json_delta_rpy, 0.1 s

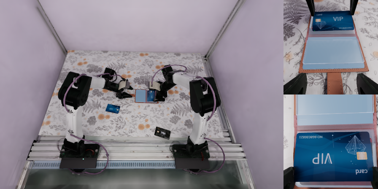R 354 -119 28, -1 46 -89, 100 -4 -4, 84. L 365 43 37, -5 -89 -45, -100 5 1, 58. Camera -110 4 850, 49 -4 -87, 0 -100 4

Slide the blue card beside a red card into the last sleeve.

{"right": {"rotation": {"roll": 0.1, "pitch": 0.1, "yaw": 0.1}, "grip": 0.86}}
